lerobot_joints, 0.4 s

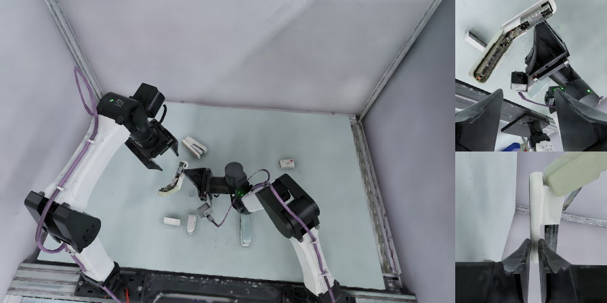R joints 40 131 62 59 -50 -105, 353 125 99, 1 99 -11, -13 11 98, 9. L joints -19 102 113 -88 0 -68, 316 162 256, 22 -8 -97, 73 -64 22, 55. Camera -84 -28 938, 54 2 -84, 7 -100 2
{"right_j1.pos": 39.6, "right_j2.pos": 131.0, "right_j3.pos": 62.1, "right_j4.pos": 58.8, "right_j5.pos": -49.8, "right_j6.pos": -104.9, "right_grip.pos": 10, "left_j1.pos": -19.3, "left_j2.pos": 101.9, "left_j3.pos": 113.0, "left_j4.pos": -88.4, "left_j5.pos": -0.3, "left_j6.pos": -68.2, "left_grip.pos": 63}

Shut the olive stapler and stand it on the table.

{"right_j1.pos": 39.6, "right_j2.pos": 131.0, "right_j3.pos": 62.1, "right_j4.pos": 58.8, "right_j5.pos": -49.8, "right_j6.pos": -104.9, "right_grip.pos": 0, "left_j1.pos": -22.4, "left_j2.pos": 93.6, "left_j3.pos": 106.0, "left_j4.pos": -84.5, "left_j5.pos": -2.4, "left_j6.pos": -46.4, "left_grip.pos": 64}
